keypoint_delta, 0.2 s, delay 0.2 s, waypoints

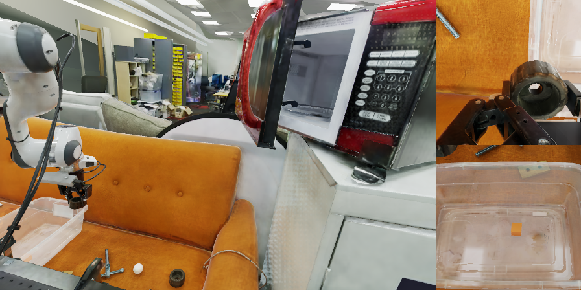R -564 591 794, -1 100 0, -99 -1 14, 60. Camera 790, 3 33 94, 100 -8 0

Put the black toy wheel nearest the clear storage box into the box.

R452489479465498500544501494
